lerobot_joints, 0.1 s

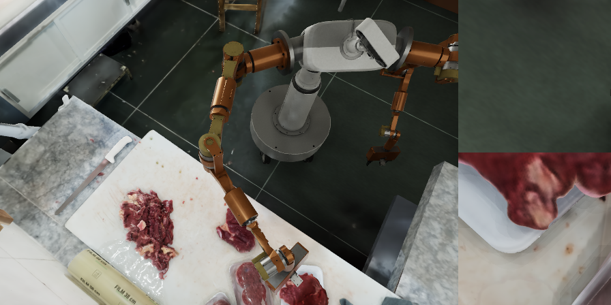R joints 47 60 0 -41 95 80 -13, 970 -262 71, 20 16 -97, 67 -74 1, 84. L joints 73 98 -94 -82 9 44 -16, 377 462 -520, 24 -1 -97, 0 -100 1, 84. Base. Head -47 40. Camera 947 -459 1141, -38 1 -93, 4 100 0
{"right_j1.pos": 46.7, "right_j2.pos": 60.5, "right_j3.pos": -0.3, "right_j4.pos": -41.0, "right_j5.pos": 95.1, "right_j6.pos": 79.9, "right_j7.pos": -12.8, "right_grip.pos": 100, "left_j1.pos": 72.8, "left_j2.pos": 97.8, "left_j3.pos": -94.1, "left_j4.pos": -82.4, "left_j5.pos": 8.7, "left_j6.pos": 44.2, "left_j7.pos": -15.6, "left_grip.pos": 100, "forward.pos": 0.0, "left.pos": 0.0, "turn_left.pos": 0.0, "pan.pos": -47.3, "tilt.pos": 40.2}

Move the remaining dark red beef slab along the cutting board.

{"right_j1.pos": 47.3, "right_j2.pos": 60.6, "right_j3.pos": -0.2, "right_j4.pos": -40.7, "right_j5.pos": 95.2, "right_j6.pos": 80.5, "right_j7.pos": -12.9, "right_grip.pos": 100, "left_j1.pos": 72.8, "left_j2.pos": 97.8, "left_j3.pos": -94.1, "left_j4.pos": -82.4, "left_j5.pos": 8.7, "left_j6.pos": 44.2, "left_j7.pos": -15.6, "left_grip.pos": 100, "forward.pos": 0.0, "left.pos": 0.0, "turn_left.pos": 0.0, "pan.pos": -47.2, "tilt.pos": 40.1}
